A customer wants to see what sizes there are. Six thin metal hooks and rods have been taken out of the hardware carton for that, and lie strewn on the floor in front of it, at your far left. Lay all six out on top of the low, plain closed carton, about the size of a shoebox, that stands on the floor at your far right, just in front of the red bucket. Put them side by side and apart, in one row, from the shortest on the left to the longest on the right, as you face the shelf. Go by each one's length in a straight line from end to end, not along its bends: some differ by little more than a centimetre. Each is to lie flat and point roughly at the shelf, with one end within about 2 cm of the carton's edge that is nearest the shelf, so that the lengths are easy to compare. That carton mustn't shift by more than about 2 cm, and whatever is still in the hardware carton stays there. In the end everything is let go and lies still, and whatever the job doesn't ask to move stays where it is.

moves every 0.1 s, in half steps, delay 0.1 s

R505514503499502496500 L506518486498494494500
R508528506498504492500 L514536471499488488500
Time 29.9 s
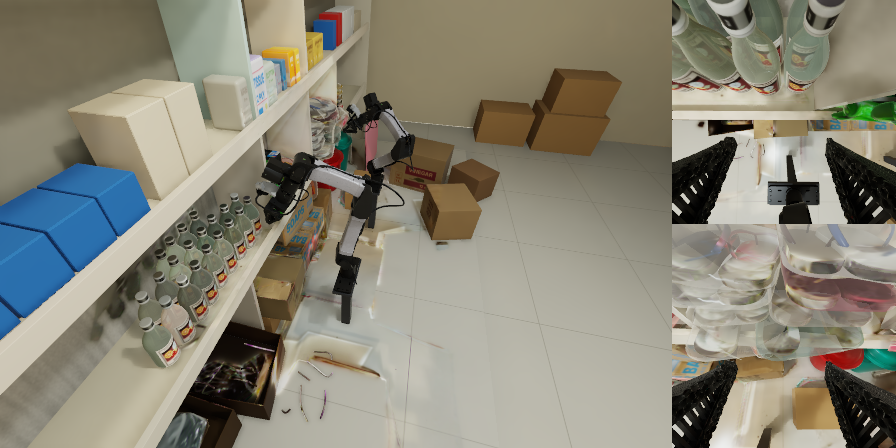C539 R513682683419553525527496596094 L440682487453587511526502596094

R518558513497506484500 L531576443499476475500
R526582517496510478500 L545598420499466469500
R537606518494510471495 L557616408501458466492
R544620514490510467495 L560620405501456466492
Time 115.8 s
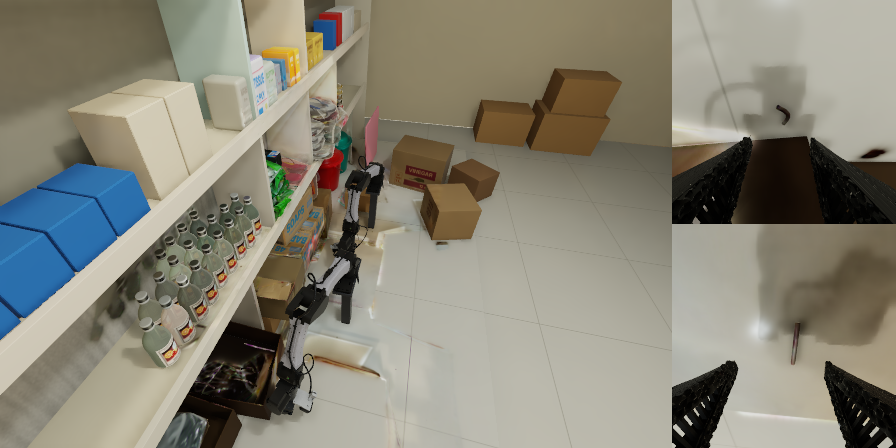C539 R517832569498600495523505597094 L449830378481598501479497402062

R508536527510508493500 L496542509511490501500
R501530525508508493500 L488524508507494502500
R501526525507508494500 L485514504505496503500
R503528526507508494500 L484510503503496503500
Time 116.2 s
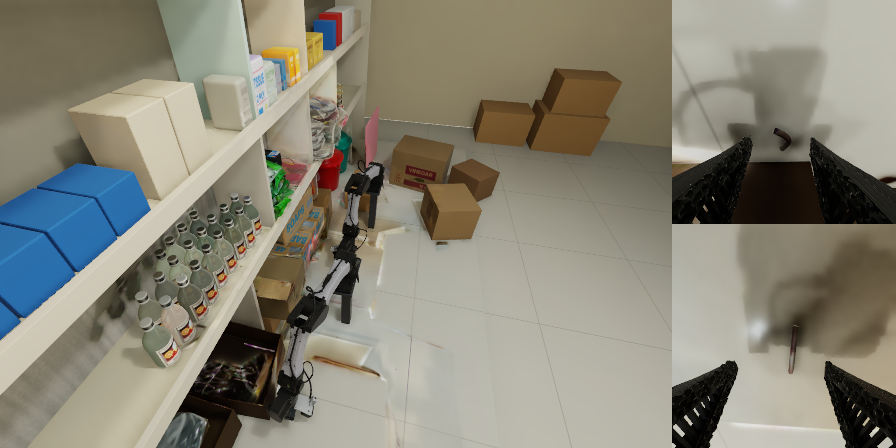C539 R517836570499600497523504597094 L449838378482598504483500401062

R505526524507508494500 L487510504503496503500
R504526520507508496500 L489510505505496503500
R503520518505508496500 L490508503
R503518516505506496500 L488506501
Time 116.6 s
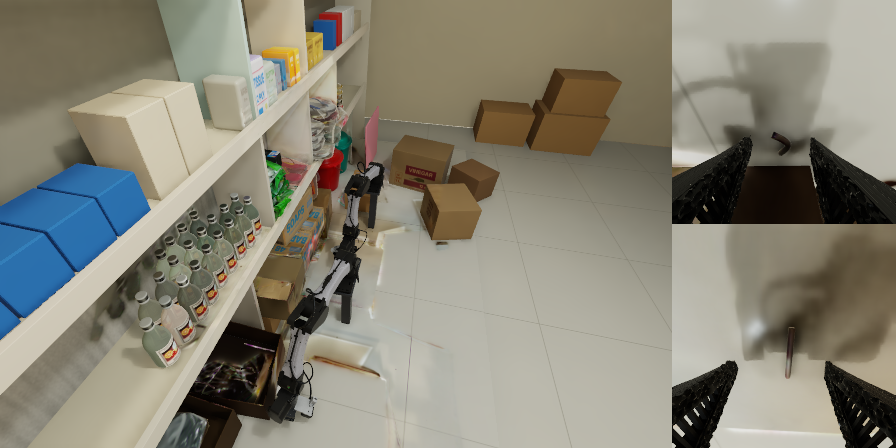C539 R518838570499600497524503597094 L449840378482598503484500401062

R502516520505506496500 L489502505
R502516520505506496500 L489500505
R502516520505506496500 L489500505
R502516520505506496500 L489500505
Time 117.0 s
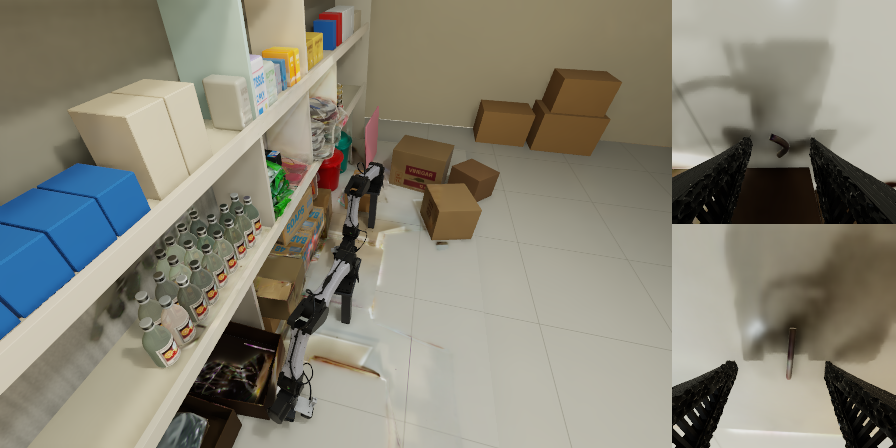C539 R518839571499600498524503597094 L449840378481598504484501401062

R503512518505506496500 L491500505
R499506511503506497500 L495500506
R497500505 L497502505
L497502503
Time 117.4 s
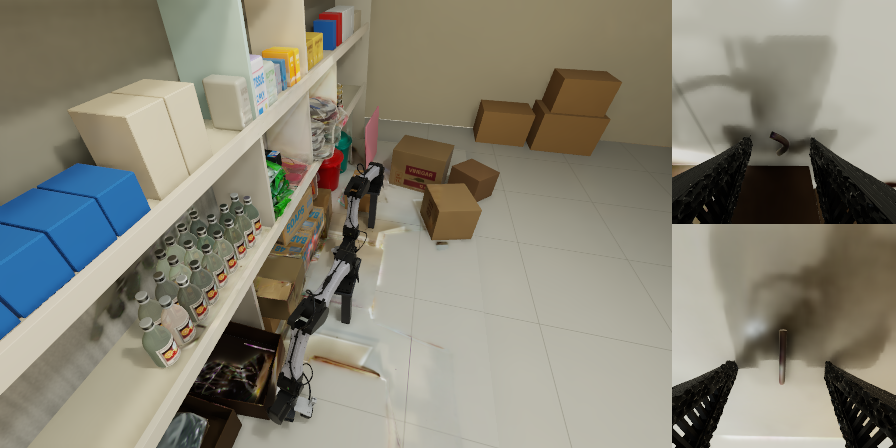C539 R518840572500600499526501597094 L448840378480598505485502401062

R502500506
R504500505
R503500503
hold
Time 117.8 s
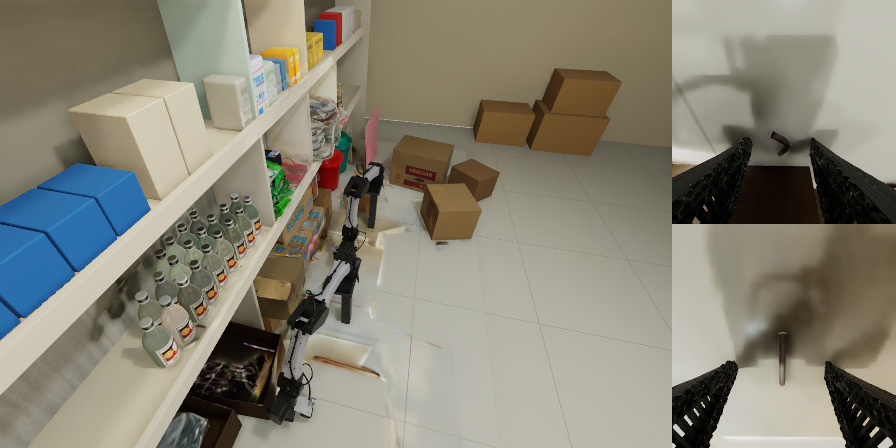C539 R518840573500600500527500596094 L448840378480598505486502401062

hold
hold
hold
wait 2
R500500500500498500489 L496500501
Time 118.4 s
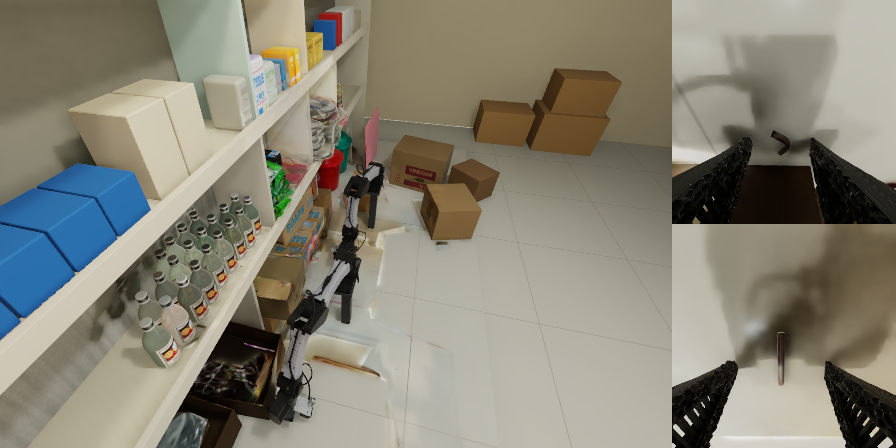C539 R518840573500600500527500596094 L448840378480598505485502401062

R500500500500498500489 L490500501
R500500500500498500460 L492500500498500501489
R500500500500498500460 L494500502500500500489
R500500500500498500460 L500500500500500500460
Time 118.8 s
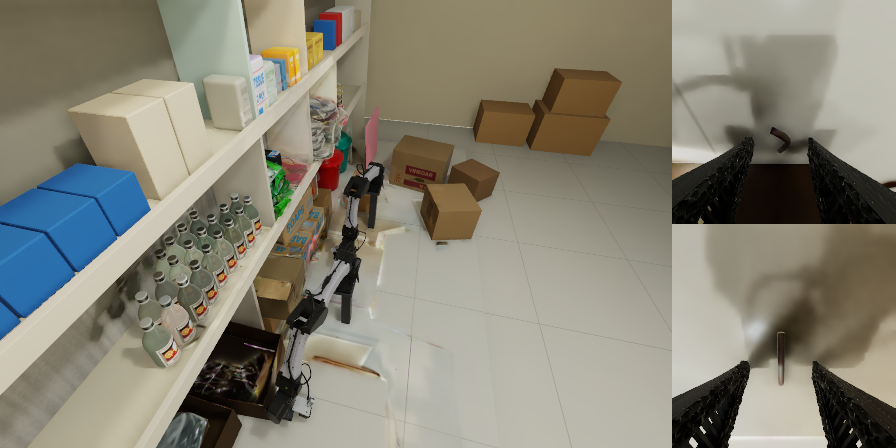C539 R518840573500600500527500596048 L446840379480598505484502401052

R500500500500498500460 L502500499500498500460
R500500500500500500464 L504500499500498500464
R500500500500500500483 L504500499500498500483
R500500500500500500490 L504502499500500500484
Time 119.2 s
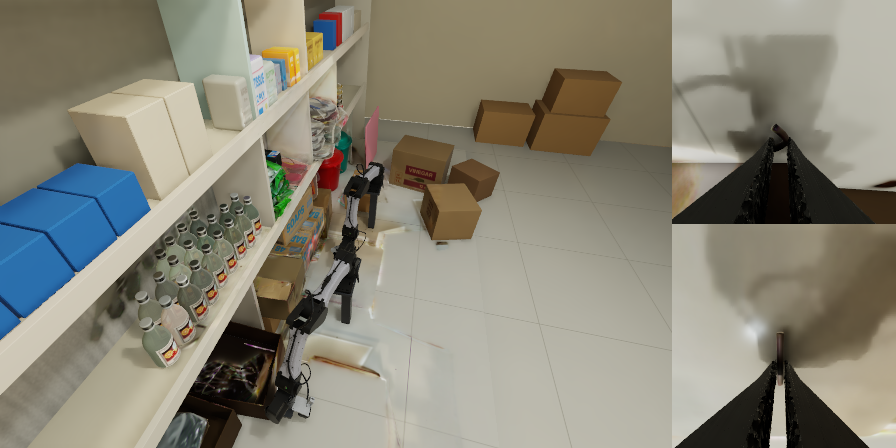C539 R518840573501600500527500596012 L446840379480598505485502401017

R500500500500500500490 L504502501500500500484
R500500500500500500490 L504500499500500500484
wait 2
L485464477493500504490
L469428451486500508490
L471404456486502508490
L473380458486504508490
R488472472493500504490 L488356493488510508490
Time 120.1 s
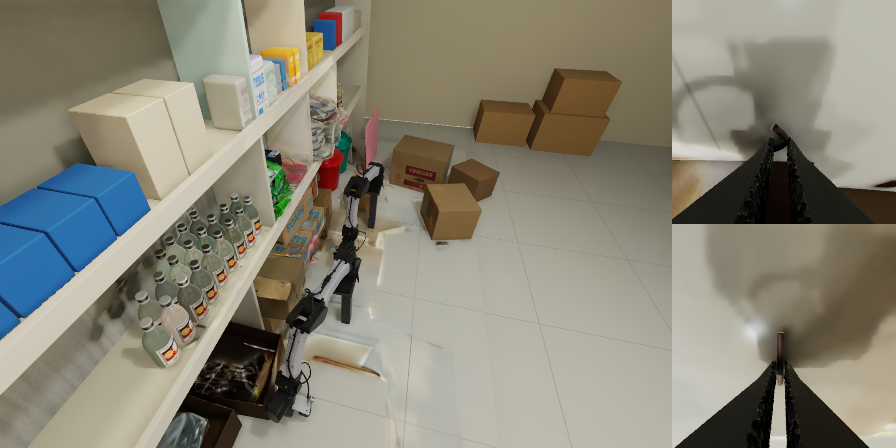C539 R518840573501600500527500596012 L447838380480598506485503401017

R474442445485500506490 L501348525488516508490
R475422449485500506490 L516354570491524505490
R476404453487500506490 L518366591489530505490
R487390498491500505490 L516372599488534508490
